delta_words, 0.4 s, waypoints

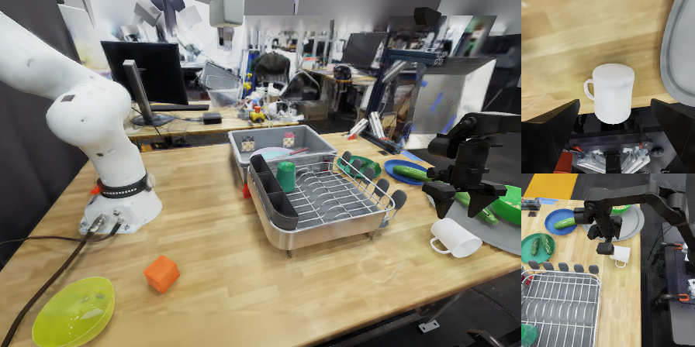R 545 401 412, 2 95 -32, 100 1 9, 86. Camera 493, 1 56 83, 100 -2 0

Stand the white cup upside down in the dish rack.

R right 1 down 53 near 9 tipnear 6
